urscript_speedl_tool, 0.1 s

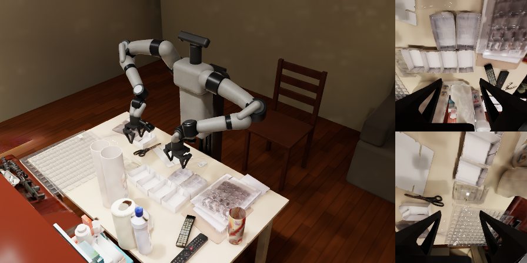R -322 1055 1479, -5 99 -12, -49 -13 -86, 80. L -93 1036 1256, -3 100 -1, 75 2 -66, 78. Base. Camera 1254, 0 56 83, 100 0 0

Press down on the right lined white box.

speedl(in_tool([0.050, 0.013, 0.031, -0.51, 0.03, -0.51]), a=5) # right
rq_move(49) # right
speedl(in_tool([0.083, -0.051, 0.061, 0.07, 0.15, 0.01]), a=5) # left
rq_move(57) # left
set_base([0.000, 0.000, 0.00])
